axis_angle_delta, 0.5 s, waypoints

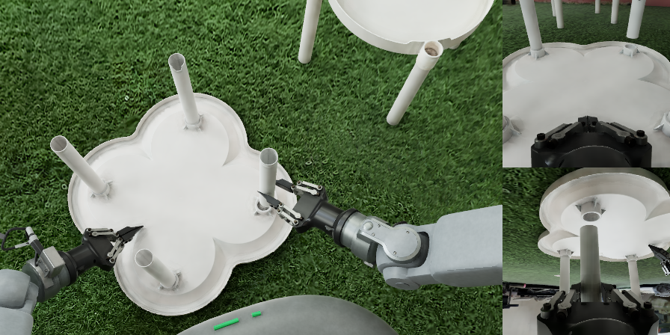R 419 -105 152, 69 58 -42, -64 77 0, 28. L 440 159 22, 34 -78 -53, -92 -40 -1, 0. Camera 119 8 1248, 30 -8 -95, -26 -96 0

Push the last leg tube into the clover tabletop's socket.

right position: 0.1 0.1 -1.0; rotation: 0.57 -0.76 0.32 0.2; gripper: 0.0
